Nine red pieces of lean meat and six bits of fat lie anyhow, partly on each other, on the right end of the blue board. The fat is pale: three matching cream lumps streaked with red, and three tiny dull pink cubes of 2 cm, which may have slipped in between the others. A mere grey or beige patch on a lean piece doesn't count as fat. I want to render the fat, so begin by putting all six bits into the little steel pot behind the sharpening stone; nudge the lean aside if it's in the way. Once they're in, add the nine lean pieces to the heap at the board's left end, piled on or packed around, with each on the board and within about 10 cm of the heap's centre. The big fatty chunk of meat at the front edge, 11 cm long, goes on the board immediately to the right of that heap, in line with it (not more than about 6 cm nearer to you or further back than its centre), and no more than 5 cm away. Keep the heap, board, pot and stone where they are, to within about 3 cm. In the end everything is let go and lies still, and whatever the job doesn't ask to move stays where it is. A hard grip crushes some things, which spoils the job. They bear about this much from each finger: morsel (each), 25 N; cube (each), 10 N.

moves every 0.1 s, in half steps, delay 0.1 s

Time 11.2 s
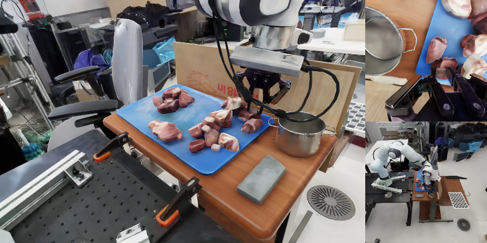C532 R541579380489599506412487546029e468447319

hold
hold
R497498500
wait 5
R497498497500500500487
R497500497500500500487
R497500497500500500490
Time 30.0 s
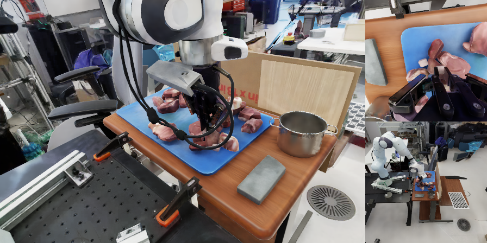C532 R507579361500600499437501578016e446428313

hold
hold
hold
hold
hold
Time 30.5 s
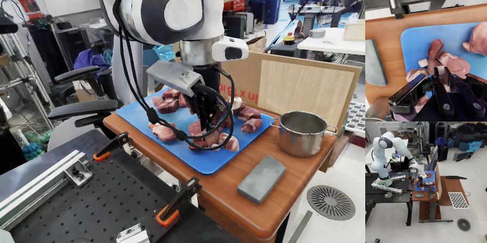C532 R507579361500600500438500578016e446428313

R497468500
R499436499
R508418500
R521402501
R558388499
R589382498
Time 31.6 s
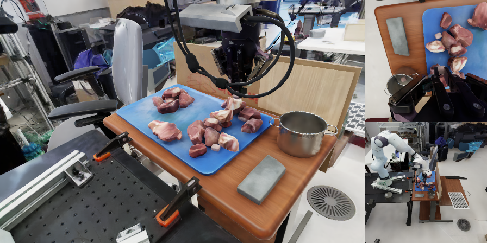C532 R528554361499600500438499578016e443425307

R574446506
R541474505
R523486505
R516488501
R513484501
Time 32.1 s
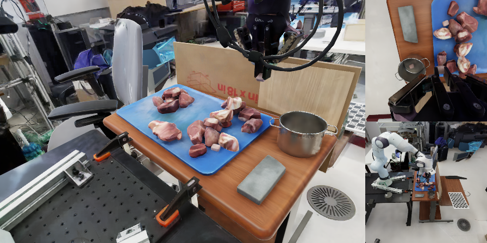C532 R538547361499600500438499578016e447426307

R511482500
R507486498
R504492498
R499496499
hold
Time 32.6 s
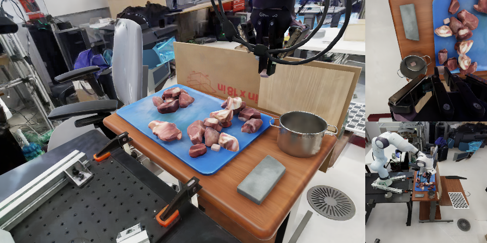C532 R540545362499600500438500578016e447426308

R496500499
hold
R497500497
R498500496
R498500496
R497500497
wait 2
R521510484500498497500
R546522471
R561528464500496497500
R578544460501494499500
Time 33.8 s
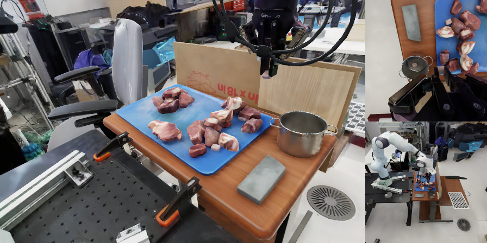C532 R541545359499600499437500578016e448427308

R589558465501494499500
R585558478503494497500
R582572486503494497500
R576582491504494496500
R564568499506496497500
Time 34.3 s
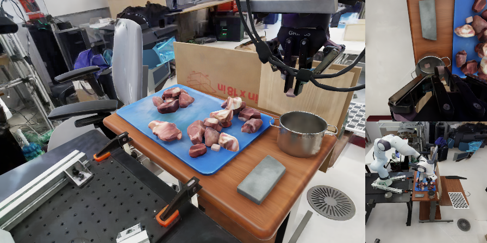C532 R551553350498600498435501576016e455432308

R554578504506496497500
R547582508506496497500
R540572510506496497500
R534572513507498495500
R530566514507500495500
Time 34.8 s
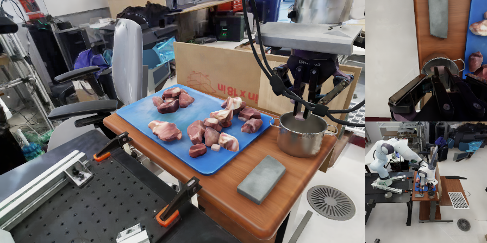C532 R556566348498600497433501574016e462438311

R527560515507500495500
R525554515507500495500
R525546515507500495500
R525538515507500495500
R525534515506500497500
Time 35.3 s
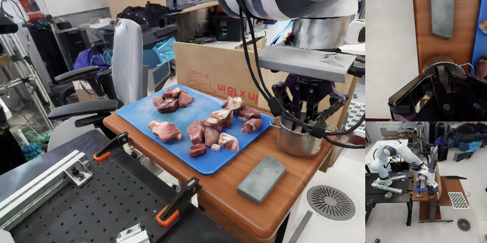C532 R556575348498600497432501573016e466442313

R523532516506500497500
R522532515507502495500
R522532515507502495500
R522528515507502495500
R520522513507502495500
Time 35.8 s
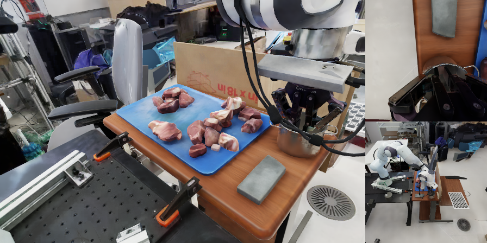C532 R557578348498600497432501573016e468444313

R522516515507502495500
R522512515508502497500
R520512513507502498500
R520512513506500497500
R517512511
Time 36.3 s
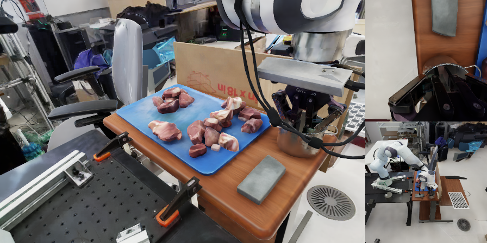C532 R557579349499600498432501574016e468445313

R512510508
R506506505
R502502504
hold
R499496501
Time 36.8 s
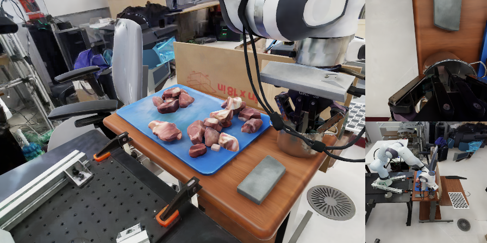C532 R559581350500600499432500574016e470447314

R499496499
R497496497
R497498497
R497498497
R497498497
R497498497
R497498497
R497496497500500500511
R497496497500500500511
R497466497500500500508
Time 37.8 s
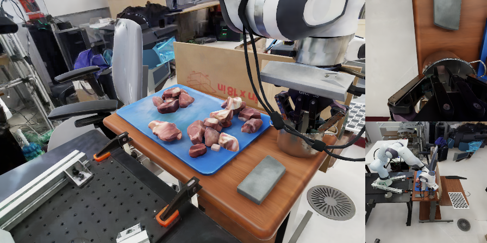C532 R560581350500600499432500573023e470447314

R497436497
R494426497500512500500
R488426495500522503500
R479444494499534504500
R471462493497542506500
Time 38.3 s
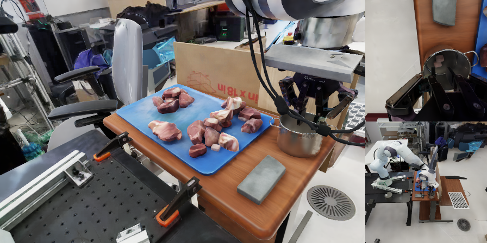C532 R562572351502600501436500577027e467444313

R464478494497548506500
R459484497496552504500
R456486497496556504500
R456486497497558503500
R456484497497558503500
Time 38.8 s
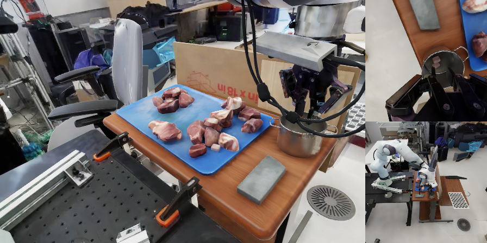C532 R558569351501600501460500592027e464441313

R457484496497558503500
R457486496499558501500
R459488497499558501500
R459490497499558501500
R460490499499560501500
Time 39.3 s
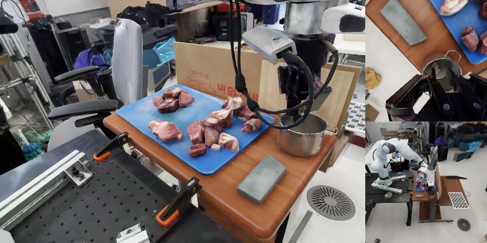C532 R553568351500600500493500600027e460438315

R457492499499560499500
R455492499499558499500
R434494501499552499500
R414494505499548499500
R403494505500542497500
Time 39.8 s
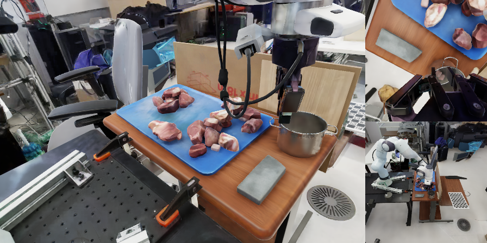C532 R546568352499600500526501597027e456435316

R415492503501532499500
R422490499501526499500
R433490495501524499500
R442492495500522497500
R446492496500520497500
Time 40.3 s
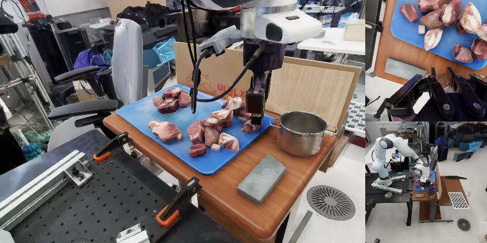C532 R533568353499600500542501591027e450431315

R453494498500518497500
R462492497500514497500
R467492497500514497500
R470492497499512499500
R470492497499512499500
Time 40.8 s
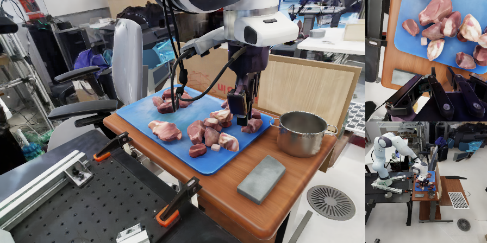C532 R527569354499600500549500587027e446428314

R472494498499510499500
R479494497500508497500
R484494496500506497500
R488492495500506497500
R491492495
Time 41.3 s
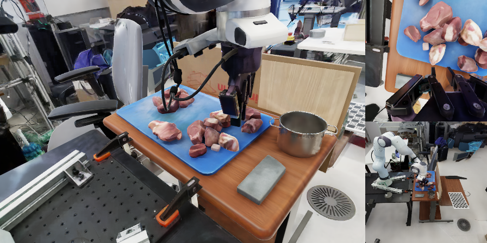C532 R524569354499600500552500585027e445427314

R493492496
R494492497
R494494497
R496496499
R497498497
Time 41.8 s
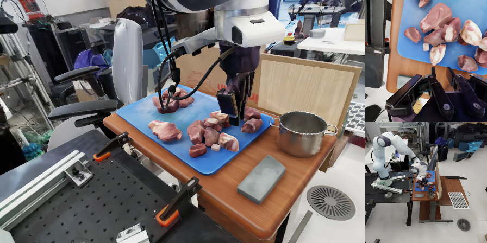C532 R523568354499600501554500584027e444427313

hold
hold
hold
hold
hold
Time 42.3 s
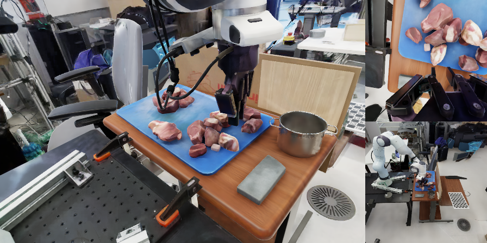C532 R523568353500600500554500584027e443426313

hold
R496514504500504500530
R490526507500508500530
R486544509500514500528
R488560510499516501519
R493568510499514501510
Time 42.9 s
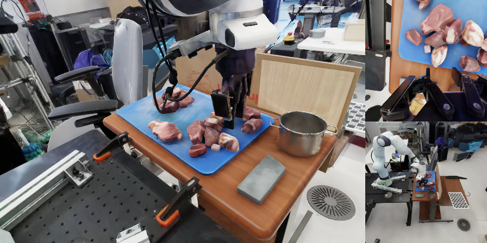C532 R521570353500600500557500582051e443427313

R498570511499510501500
R502564510501508501500
R503554511
R505546513
R506538511
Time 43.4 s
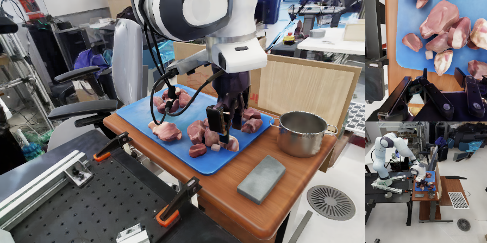C532 R520578353501600499561500579058e447430318

R508536512
R509534511
R509536511
R510532510
R510526510
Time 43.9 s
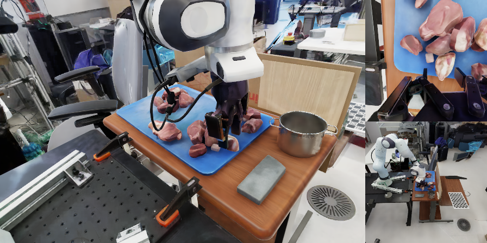C532 R519582353501600499562500579058e448432320

R512522511
R512518511
R510516512
R510516512
R509516508
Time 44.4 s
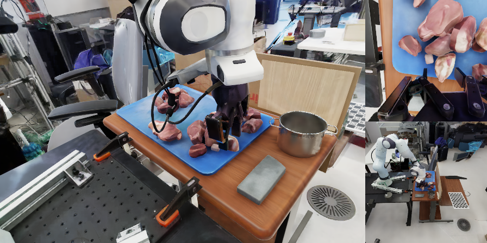C532 R520583354501600500562500578058e449433321

R507512504
R504508501
hold
hold
R497494500
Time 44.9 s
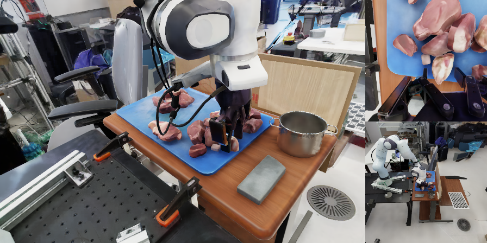C532 R521586355500600500562500579058e451435322

R497494500
R497496500
R496496499
R496496499
R496496499
R496496499
R496496499
R494496500500502500460
R492498503500502500460
R492498503500502500460
R492498503500502500460
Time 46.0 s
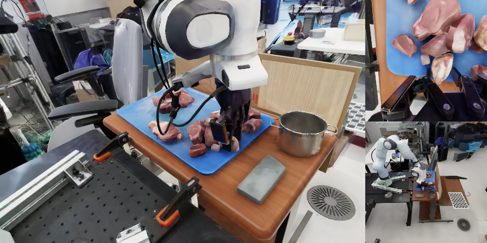C532 R521586355500600500562500579036e451435322

R493498502500502500463
R493498502500502500466
R493498502500502500468
R494498500500502500468
R497498500500502500468
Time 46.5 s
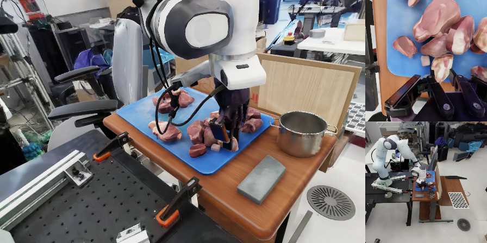C532 R520585355500600500562500579031e451434322

hold
hold
hold
hold
R501474499500498500490
R501448499
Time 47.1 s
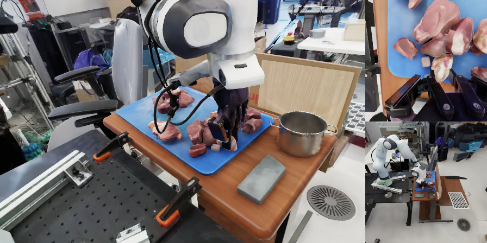C532 R520585355500600500563500578031e450433321

R503442497500482500490
R500444494499466501490
R501456493496452502490
R505466488494446503490
R509474487494444503490
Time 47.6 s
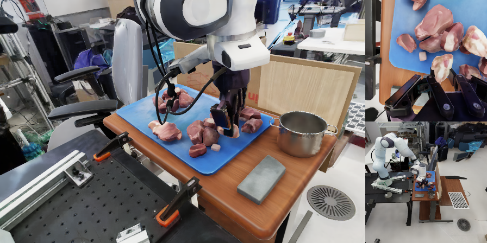C532 R521577357502600502551497586031e447430318

R515478487494442503490
R519480491494442503490
R522480493496442504490
R527482498496442504490
R530482497496442504490
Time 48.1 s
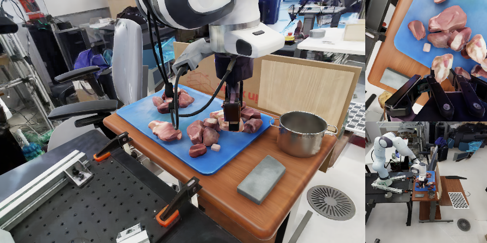C532 R523572357501600502518498598031e446429315

R531482499494442503490
R531482499494442503490
R535478500494442503490
R541476500494442503490
R571456506494442503490
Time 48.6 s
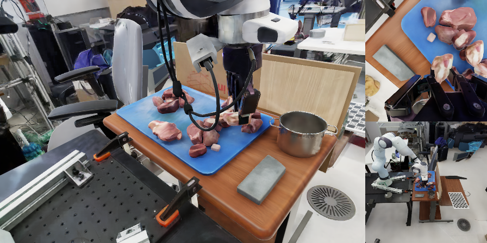C532 R527569358501600502488498599031e448429313

R597438510494442503490
R618422517494442503490
R632420519494442503490
R605448513494458503490
R577480508493474502490
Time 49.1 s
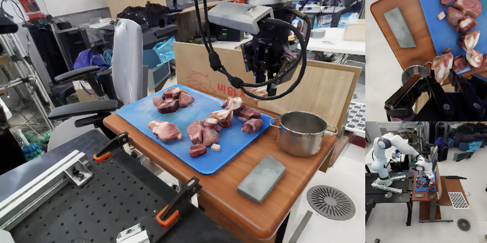C532 R542554361501600503457498590031e450429311

R547510502492484503490
R527524500492490503490
R521524498493492505490
R520518496494492503490
R520514494494494503490
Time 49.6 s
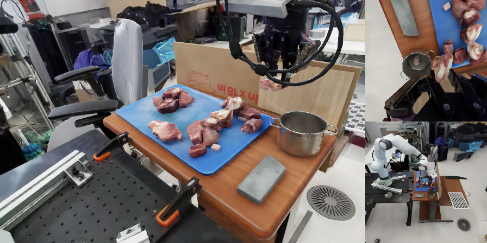C532 R547552362501600502452498588031e452431312

R520512494494494503490
R518512495494496503490
R515510498
R508506500
hold
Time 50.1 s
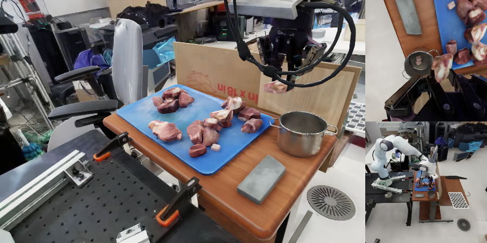C532 R549554361499600500450500586031e455433313

hold
R497494500
R496494499
R496496499
R496496499
R494496497
R494496497
R494496497
R494496497
R515506487501488499490
R533518476501476499490
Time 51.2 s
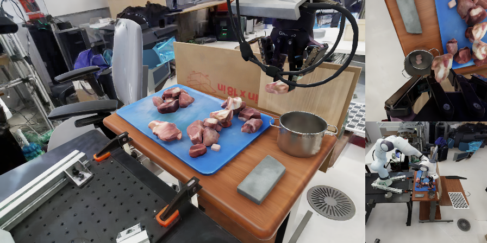C532 R550554362499600500449500586031e456434313

R548532468500470500490
R560546468501470499490
R559560478501472499490
R558572488501472499490
R550582500501474496490
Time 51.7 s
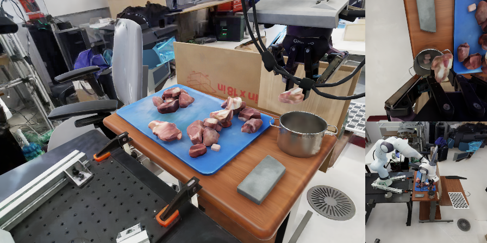C532 R555558355498600499436500577031e459436312

R544586508501474496490
R536570511503482494490
R532564513503488494490
R530556512503494494490
R527552512503496494490
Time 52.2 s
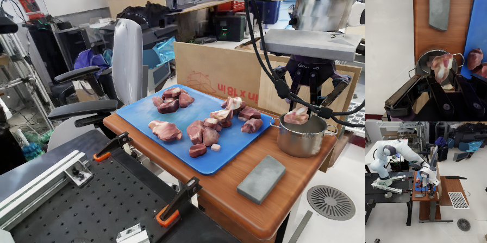C532 R558569353497600498427499569031e465442313

R526550510503498494490
R526546510503498494490
R524544509503498494490
R523550508503498494490
R523554508504498496490
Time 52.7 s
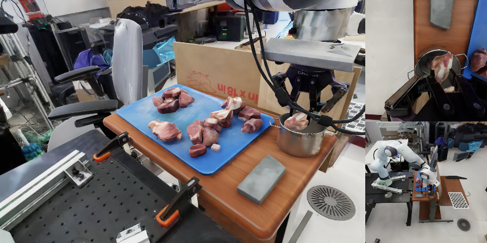C532 R558572354498600498427500568031e467444314

R520556508
R522546509
R523532510503500494490
R523522510503500494490
R523516510503500494490
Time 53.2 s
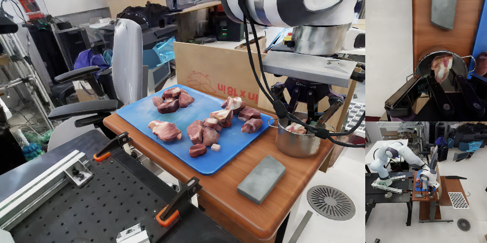C532 R558578353497600498426499568030e469446315

R523516510503500494490
R522516509503500494490
R517516508
R513514507
R507508504
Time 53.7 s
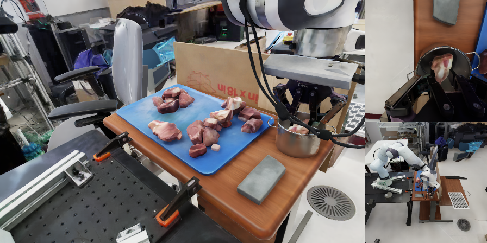C532 R560579354499600499426500568030e470448315

R503502503
hold
R500494500
R499496499
R496496499
